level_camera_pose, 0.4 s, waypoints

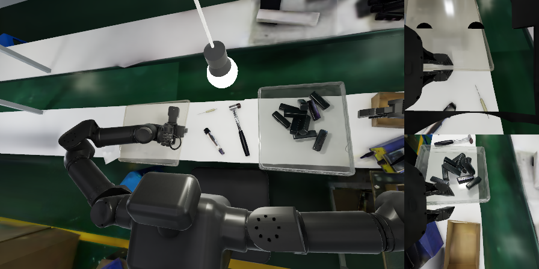R 415 838 203, -24 96 16, 97 25 -5, 36. L -387 940 212, -19 95 24, 96 23 -16, 14. Camera 972, -27 95 18, 96 28 0
R604709301476596516597525495036 L403735303481595524596523484014

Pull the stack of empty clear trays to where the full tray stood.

R604710301476596516597525495036 L406736303482595524596522484000
